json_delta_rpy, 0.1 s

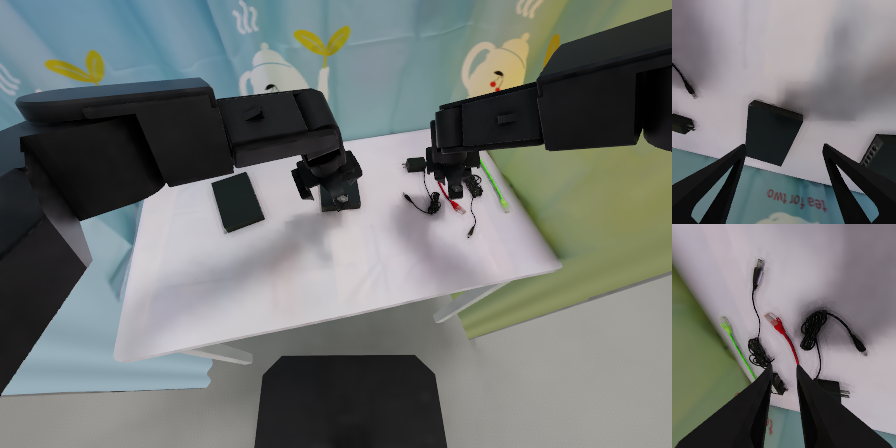R 631 -240 85, 5 -33 -94, 13 94 -32, 26. L 599 46 101, 14 -10 -98, -35 93 -14, 88. Base. Camera 219 28 587, 51 1 -86, -1 -100 -2

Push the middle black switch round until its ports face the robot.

{"right": {"grip": 0.25}, "base": {"forward": 5.0, "left": 1.4, "turn_left": -0.1}}
